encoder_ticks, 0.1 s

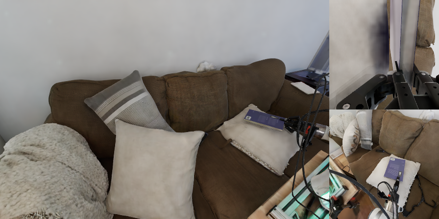R joints -98 80 25 -85 58 112 -64, 384 -471 203, 93 33 -13, 12 4 99, 16. Camera 67 704 859, 69 -44 -57, -51 -86 5
938,2955,2338,1080,2703,3327,1321,16

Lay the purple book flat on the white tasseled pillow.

938,2949,2337,1074,2703,3329,1322,0
